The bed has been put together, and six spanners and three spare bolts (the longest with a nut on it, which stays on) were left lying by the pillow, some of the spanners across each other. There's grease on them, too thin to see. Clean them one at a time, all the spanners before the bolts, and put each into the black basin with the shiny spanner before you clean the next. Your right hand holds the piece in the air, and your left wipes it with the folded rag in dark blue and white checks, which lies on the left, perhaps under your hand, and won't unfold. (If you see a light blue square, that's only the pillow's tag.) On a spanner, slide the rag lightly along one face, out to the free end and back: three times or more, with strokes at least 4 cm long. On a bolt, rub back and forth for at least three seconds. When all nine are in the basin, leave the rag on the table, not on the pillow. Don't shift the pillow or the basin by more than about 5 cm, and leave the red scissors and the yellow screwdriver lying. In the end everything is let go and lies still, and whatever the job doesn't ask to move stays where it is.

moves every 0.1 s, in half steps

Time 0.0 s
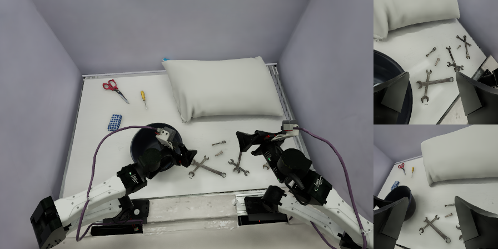C562 R552666333470512595589540523085 L498695332564523573574458448085

R504520501490502497460 L478504512499498504500
R507540504481504494460 L453508523495496509500
R509554505474506490471 L429512533494494513500
R511558505470508489500 L418510536493494515500
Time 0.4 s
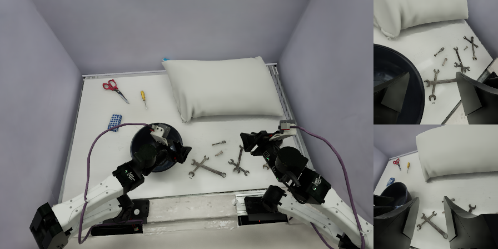C562 R553672334472521594591538519044 L490697336559527576579459454085

R510556503469508491500 L422510531493498517500
R508534500478506496500 L449506516494504513500
R512524502482506499500 L453502517494506513500
R512522502482506499500 L450490520497506511500
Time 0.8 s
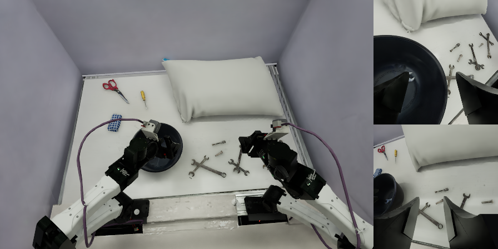C562 R554680334476535591593535512044 L479702340553537576584462460085

R511526503480508498500 L433484534498502512500
R507520504484506499500 L450478529502504509500
R505522504482506499500 L453484525501506511500
R509522505482508499500 L448488526498508512500
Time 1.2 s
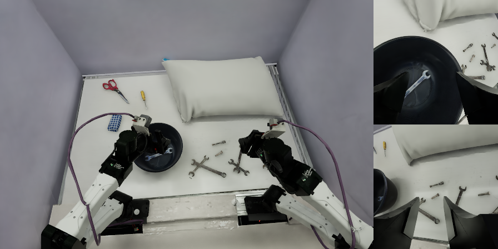C562 R555686335479544587594533506044 L469703345548542577587465465085

R511528505480508496500 L433486536498504514500
R507518504484506497500 L449480531501504511500
R508518502484506497500 L451482529503508511500
R510520503484508497500 L449484531500508513500
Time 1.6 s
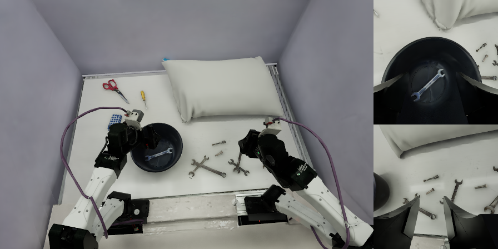C562 R556693335484555582596529500044 L458705350542549576590469470085

R511526505480510496500 L429486541500504515500
R508518507484508497500 L446482534503504511500
R508520507484508497500 L447484530503506511500
R508520507484508499500 L445484531502506513500
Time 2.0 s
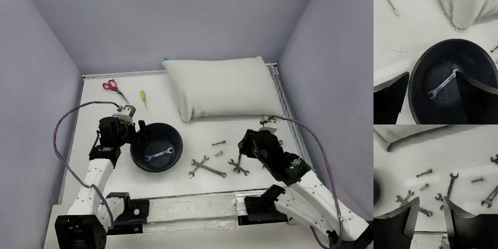C562 R557699336488564576597525495044 L448707354537554576593473473085

R510524507482510497500 L428484543500502515500
R508518507484508497500 L443482537502504513500
R507520504484508497500 L443486535502504513500
R509520505484508497500 L442490535502504513500
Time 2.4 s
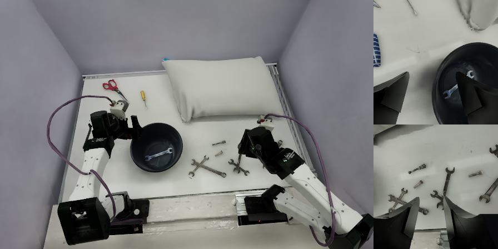C562 R558706336493573568597520489044 L437708360531559574595479477085

R510524507482510497500 L426492545500502515500
R508518507486508498500 L440488538500502513500
R507520506484508497500 L441492536502502513500
R507522506484508497500 L439496536502502513500
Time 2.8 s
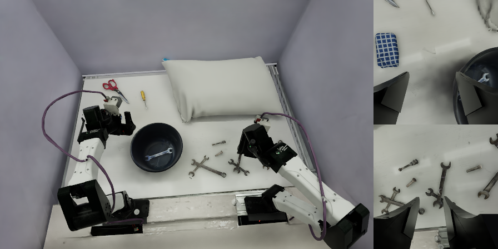C562 R559712336498581559598514484044 L427711365525564573597484480085

R508528507481510494500 L424504544500500515500
R508518507487508496500 L436500539500500513500
R507520506485508495500 L438506538500500515500
R506518508487510496500 L437510535501498517500
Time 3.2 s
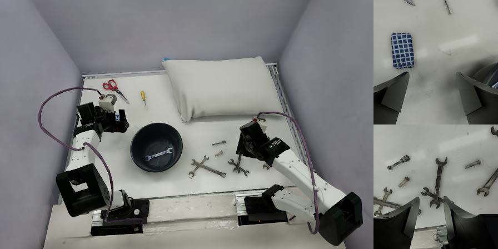C562 R560718336502586550598509481044 L418715369521568571598488482085

R506524508483510495500 L429514541501496517500
R506520508487510496500 L430514539501496517500
R503512509489508497500 L438506538506496516500
R503506511492508498500 L447498538507498517500
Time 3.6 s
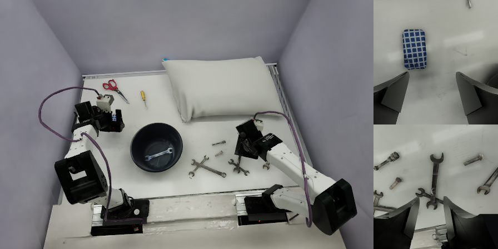C562 R561724336506591542598503478044 L411721372517572567599491485085

R503506511492508498500 L454494536508498515500
R503504509494508498500 L456492535508498515500
R503500511496508499500 L459490532509498513500
R501496511498506499500 L462488528509498511500
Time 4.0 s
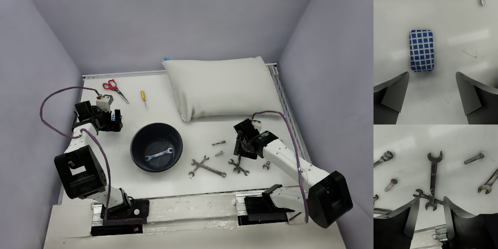C562 R561727336509593536597500477044 L407725374513573567599496486085

R502496513498506499500 L464486529509498511500
R503496511498506499500 L466486529510498509500
R502496513498508499500 L466488529508498509500
R500494513500506500500 L469484528508498509500
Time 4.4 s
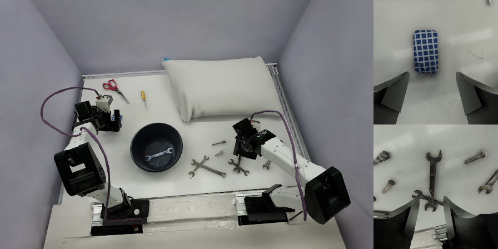C562 R561729336510594533597498476044 L405727375511574566599497487085

R500490513502506501500 L472480525508498509500
R502488513504506501500 L477476522510498507500
R502486513504506501500 L479474521510500507500
R502486513504506501500 L479476521510500507500
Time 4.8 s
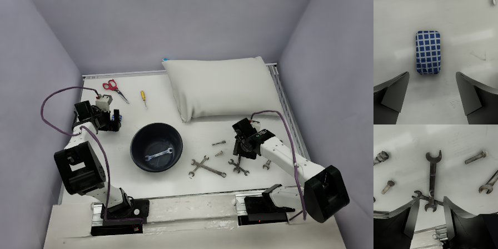C562 R561729336511594533597498475044 L404727375510574567599498487085

R500486513504504501500 L480476519508500507500
R501488511 L482478518509498505500
R503494505 L488484513505500504500
R504498499 L496494507
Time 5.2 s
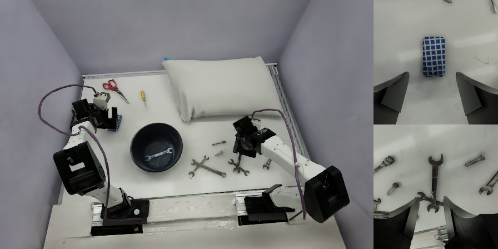C562 R561728338510593534597499474044 L402724378508572569599501487085

R505500497
R503500497
L503506497
L503506497
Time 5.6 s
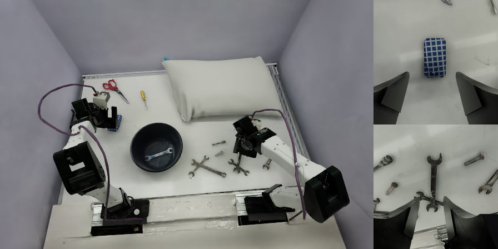C562 R561728337510594534596499474044 L402724378508571570599502487085

L503504497
L503504497
L503502497
L503502497
L503502497
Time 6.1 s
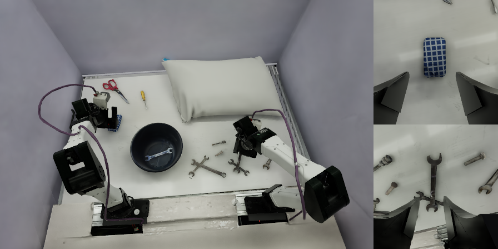C562 R561728337510594534596499474044 L402724378508572569599502487085

hold
hold
hold
R499512496500502500483 L502518501
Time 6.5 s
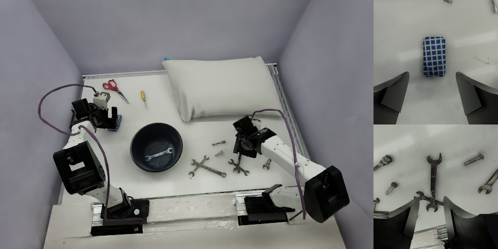C562 R561728337510594534596499474041 L402724378508572569599501487085

R498524491500504500483 L501536502500504500500
R498534487500506500488 L503548503
R498542485 L504556501502506501500
R499544481 L505552497502506499500
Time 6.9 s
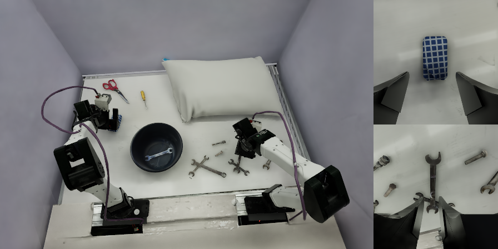C562 R561730337511594533596499471027 L402728379508573568599501486085

R498538485501504498500 L505542497502506499500
R499532489 L504530499504506499500
R498530491 L504526499505504497500
R501530490 L507528496
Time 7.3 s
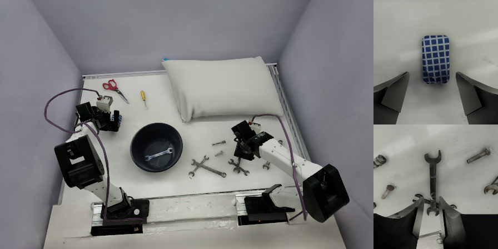C562 R561732336511593534595499470027 L401733379508572568599503485085

R502532488 L508530494
R502532486498502499500 L509532492
R502528486 L509528492
R502524488 L508522494
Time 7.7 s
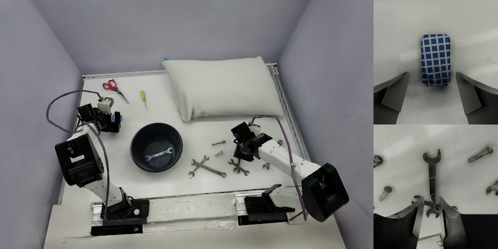C562 R561735335512593534595500468027 L401736379508572569599503485085

R502520488 L508516494
R501520490 L509514492
R502520488 L509514492
R502520488 L509514490
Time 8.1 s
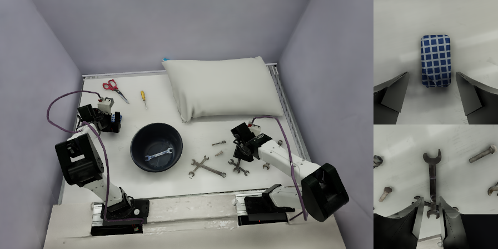C562 R561735335512593534595500468027 L402736379509572569599503485085

R503516489 L509514492
R501508496 L506508495
hold
hold
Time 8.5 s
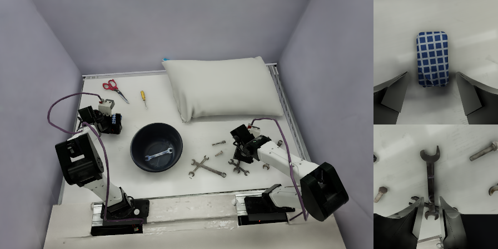C562 R561737334512594533595499468027 L402738378511571569599501484085

hold
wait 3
R501508498
R501514498
R501516498
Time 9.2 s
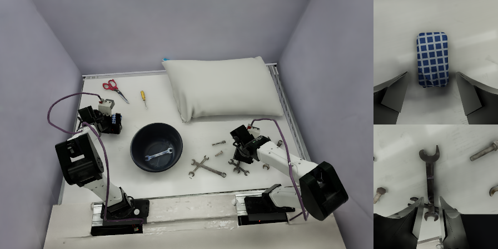C562 R561738334512594533595499469027 L402738378511571570599501484085

R499516502
R497514503
R496516505
R497510503
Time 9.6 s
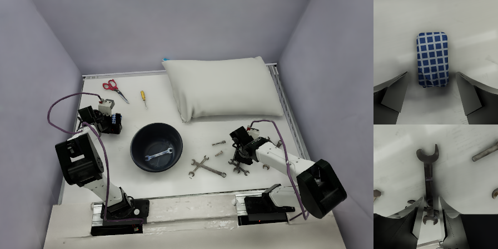C562 R561741333513594532595498469027 L402738378511571570599501484085

R498506506
R498506506
R499506504
R496506505
R496506505
R498506506
R498506506
R498506506
R497506503
R497506503
R497506503
R498506506
R498506506502500501473 L498500499499500502460
R498506506502500501473 L498498499499500502460
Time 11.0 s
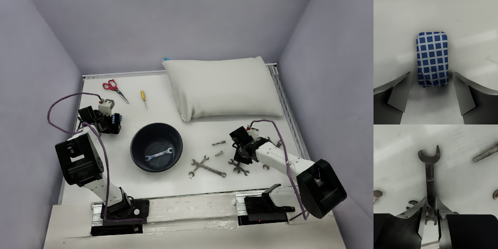C562 R561741334512594533595498469016 L403738378511571569599501484074

R499506502500500500484 L498498499499500502460
R498506499500500500489 L498498499499500502460
R498506499500500500489 L498498501499500502460
R499506502500500500489 L498498501499500502460
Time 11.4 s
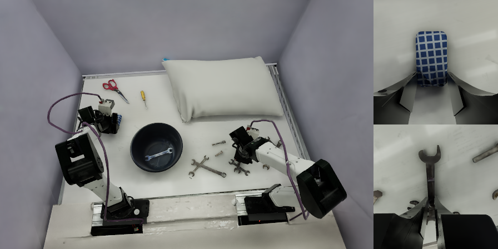C562 R561740334513593533595498469011 L403738378511571569599501484053

R500486500 L507478498
R500464500 L514456494498500499490
R498430501499486502490 L536418486495504488490
R495396503499472502490 L555380483494506477490
R483366507503458503490 L577354486495508467490
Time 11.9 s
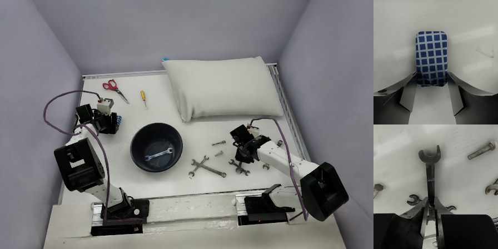C562 R561734333512594533597497474011 L405730375513575565599497484053

R477354508505448506490 L602348481494512457490
R473360498499444502490 L631372462490512449490
R471368487494440500490 L645394448483512445490
R467384484494444500490 L644420445482512449490
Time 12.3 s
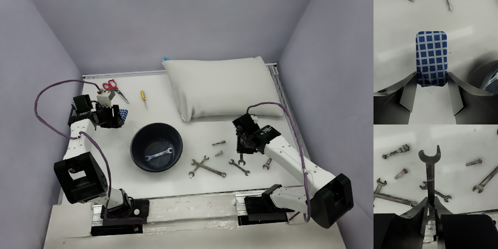C562 R557717336504593538600498493011 L417714371526573563596483480053

R467400484494448500490 L631430454487510452490
R470416483494454500490 L616438462490506457490
R478436483494464500490 L587448474496504465490
R472432488495466503490 L590456473495504467490
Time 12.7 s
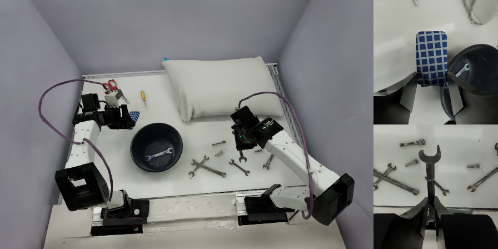C562 R553706336497593536599497515011 L433707365541572556591465478053

R467426490497466503490 L595464470493506467490
R460416494499462504490 L607470463492506464490
R467428492500468506490 L591476467493506469490
R470430489500468506490 L589476468493506467490
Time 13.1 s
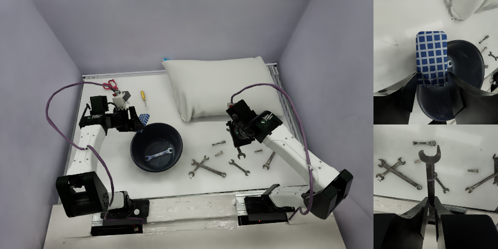C562 R547698336493594534596497528011 L445705360550569552586454478053

R471428487499468504490 L590474473495504467490
R463418491499464504490 L602474468494506465490
R467428492500468506490 L589472475497506468490
R472432489500468506490 L588466478500506466490
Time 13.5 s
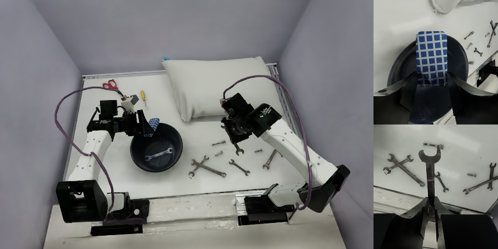C562 R542690337488594533591497541011 L456704354558566547580444479053

R476432484498468506490 L589468481500504466490
R471424487498466506490 L602470474496506463490
R472434488500470506490 L588468478499506468490
R486452483498478506490 L585464480497506468490
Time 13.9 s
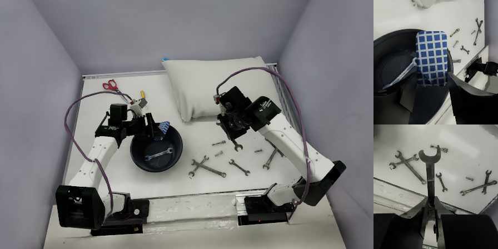C562 R538683337485594531586497551011 L468704350566561544573435479053

R498468480499486504490 L587464480498504466490
R501474484498490506490 L598464473496506463490
R497472489500492506490 L585468475499506468490
R495472490502492509490 L584462479499504468490
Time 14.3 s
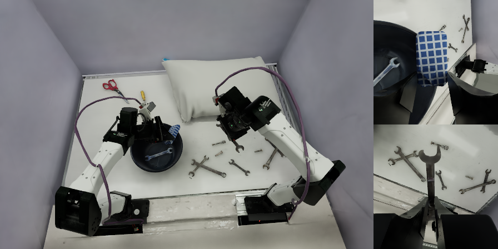C562 R539683336485594529585497553011 L479703345573555540566427481053

R495472490502492509490 L585460480500504466490
R496474493502494509490 L597460475498506464490
R498480493502496507490 L579464480499504470490
R500488494 L577462486499502470490
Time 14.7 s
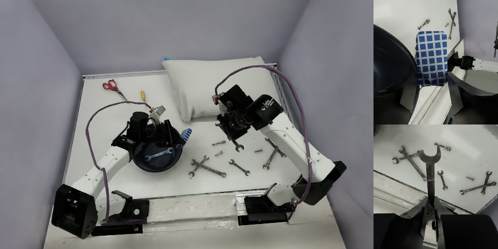C562 R538680335482594529583499555011 L491702340581548535556419481053

R501492496 L581462487499500468490
R503494497 L592464480498500466490
R502496499 L578468484498500472490
L578466490497498470490
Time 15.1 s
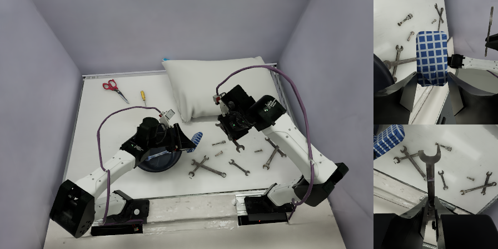C562 R538679334480594529583500556011 L503700335586540531547413483053

L582464491497498470490
L593466482495500467490
R499504502 L578468484496502472490
R499504502 L574460489499498475490
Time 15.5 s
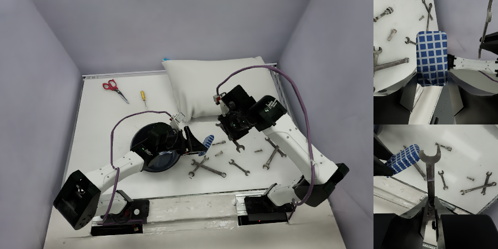C562 R538679334480593530583500556011 L513700331590534528539409485053

R499504502 L571454492503496478490
R499504502 L574454491504496480490
L570454490503498482490
L558448503505496483490
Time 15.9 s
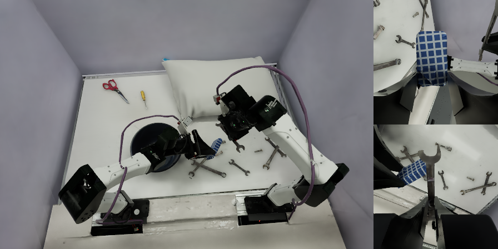C562 R538679334480593530583500556011 L522700327591533527537408488053

L552440509508494481490
L548438508510496482490
R499504502 L544442505509498484490
L540444506507498485490
